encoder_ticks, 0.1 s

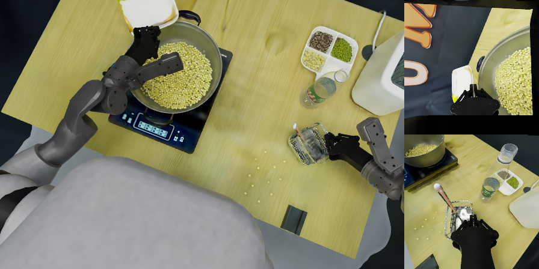R joints -25 63 4 -103 30 17 43, 367 -289 123, 45 57 -69, 79 -61 0, 2. L joints 22 34 9 -127 36 35 -15, 448 245 200, 93 -3 -37, -35 -44 -83, 3. Camera 133 -8 887, 14 6 -99, 37 -93 0
1759,2761,2095,874,2391,2245,2536,2,2295,2432,2148,599,2463,2451,1879,3

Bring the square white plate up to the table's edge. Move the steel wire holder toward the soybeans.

1863,2766,2005,914,2354,2209,2610,0,2281,2435,2192,602,2487,2435,1885,0
